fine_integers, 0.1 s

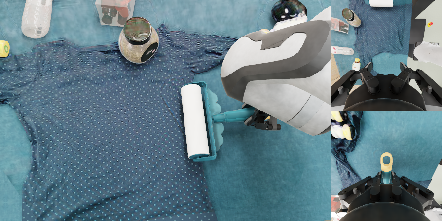R 370 -204 73, 1 23 -97, -100 0 -1, 27. L 330 254 307, -1 -2 -100, -100 -4 1, 85. Camera 78 -3 848, 37 -3 -93, -8 -100 0
37023,-20402,7260,-20942,20935,2396,2723,33011,25422,30689,22437,-21660,98,8499

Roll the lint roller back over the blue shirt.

37019,-17540,7881,-22207,21659,558,45,33010,25422,30689,22437,-21660,98,8500
